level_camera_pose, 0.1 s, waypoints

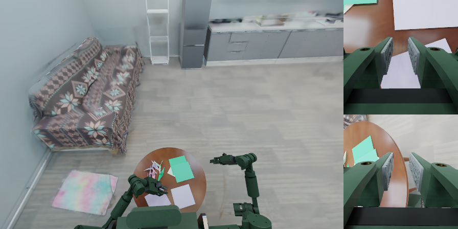R 328 1147 594, -46 82 34, 87 50 -3, 25. L -44 1240 412, 54 83 9, 20 -2 -98, 24. Camera 1274, 0 72 70, 100 0 0
R582787399454582534587550497025 L489810353554583509520498402024

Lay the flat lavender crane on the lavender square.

R582787399455582535587549498026 L450797369554584509520498402026
